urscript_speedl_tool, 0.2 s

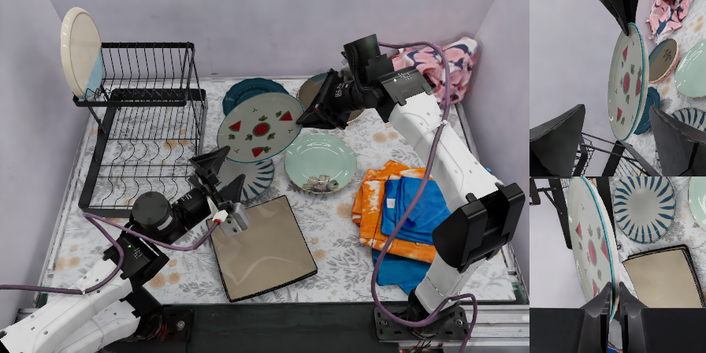R 66 671 544, -58 69 43, 71 69 -15, 6. L -76 663 427, 77 -8 64, 39 84 -37, 66. Camera 964, -2 86 52, 100 2 0

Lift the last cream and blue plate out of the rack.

speedl(in_tool([0.000, -0.001, 0.004, 0.00, 0.00, 0.00]), a=5) # right
rq_move(255) # right
speedl(in_tool([-0.054, -0.075, -0.061, 0.20, -0.10, -0.22]), a=5) # left
rq_move(73) # left
